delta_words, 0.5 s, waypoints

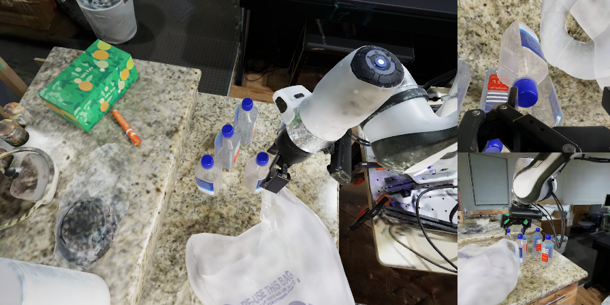R 96 615 262, -30 95 -1, -27 -9 -96, 89. Camera 808, 1 90 44, 100 -1 0

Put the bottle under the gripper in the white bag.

R left 33 up 31 away 1 tipaway 4 cw 7 tipleft 6 close 29
